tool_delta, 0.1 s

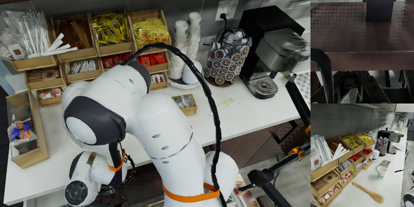R -263 1008 271, -8 96 27, -96 -1 -27, 44. Camera 904, 0 79 61, 100 -1 0

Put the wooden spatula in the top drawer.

R499499498500500500499
